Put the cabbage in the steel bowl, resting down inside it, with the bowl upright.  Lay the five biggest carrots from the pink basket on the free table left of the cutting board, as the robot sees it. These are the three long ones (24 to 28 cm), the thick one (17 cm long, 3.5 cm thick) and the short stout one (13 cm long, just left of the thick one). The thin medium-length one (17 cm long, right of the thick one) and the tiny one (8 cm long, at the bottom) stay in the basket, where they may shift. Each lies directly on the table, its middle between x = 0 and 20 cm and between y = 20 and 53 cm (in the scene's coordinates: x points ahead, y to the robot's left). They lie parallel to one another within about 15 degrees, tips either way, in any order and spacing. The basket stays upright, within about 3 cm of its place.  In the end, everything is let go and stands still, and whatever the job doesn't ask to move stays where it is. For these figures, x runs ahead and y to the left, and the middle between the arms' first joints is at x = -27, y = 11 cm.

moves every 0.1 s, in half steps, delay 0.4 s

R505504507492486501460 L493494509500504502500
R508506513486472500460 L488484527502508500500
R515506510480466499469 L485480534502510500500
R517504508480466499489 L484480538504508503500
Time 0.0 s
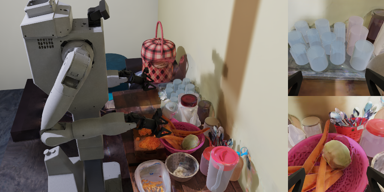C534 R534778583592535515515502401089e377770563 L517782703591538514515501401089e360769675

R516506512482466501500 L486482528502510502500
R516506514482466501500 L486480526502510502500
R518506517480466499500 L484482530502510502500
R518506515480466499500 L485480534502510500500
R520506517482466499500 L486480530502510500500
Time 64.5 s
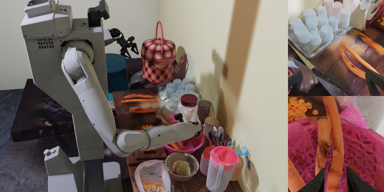C534 R549803604470567568587489549030e473745515 L481754756565558451440499420089e350744736

hold
hold
hold
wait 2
R497518510494506501500
R493534521486512500500
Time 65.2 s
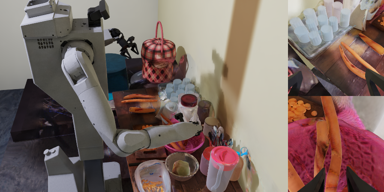C534 R550802604470567568587489549030e473745515 L481754756565558451440499420089e350744736

R490540527486512498500
R483538532488508498500
R484534526494504499500
R483528520
R487526518
R490528517
R492520513
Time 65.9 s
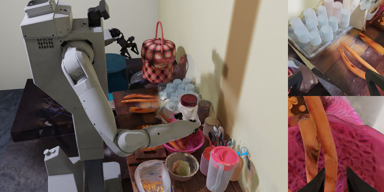C534 R550808609477573564591492541030e473747517 L481754756565558451440499420089e350744736

R491512507
R496506499498500500470
R498506498498500500470
R498506498500500500480
R496504497500500500480
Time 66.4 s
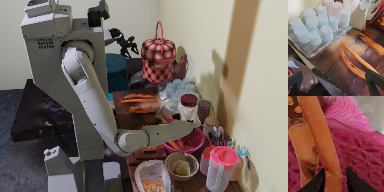C534 R548812613477573565591492541031e472749520 L481754756565558451440499420089e350744736

R496504497498500500480
R499484490
R503466482
R501438482
R503422482
R495402495
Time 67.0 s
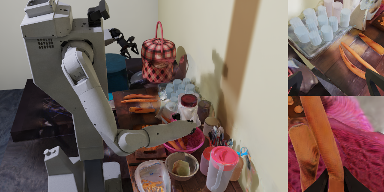C534 R548812613477573564591492541021e472749519 L481754756565558451440499420089e350744736

R489392508
R483384518
R485384518
R493428507e501492492
R502470500e498500500
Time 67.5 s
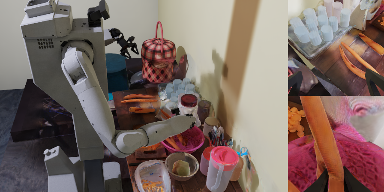C534 R545798611476574563591494541021e472745513 L481754756565558451440499420089e350744736

hold
R494506501
hold
hold
hold
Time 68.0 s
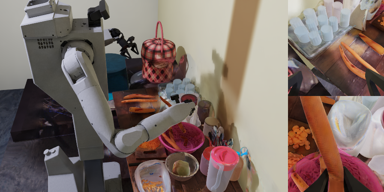C534 R544779613478573564591491541021e473741510 L481754756565558451440499420089e350744736

hold
R475502517500496498490
R451508533501490494490
R435510543501488494490
R429516542501488494490
R433514543501488494490
R436512541499488494490
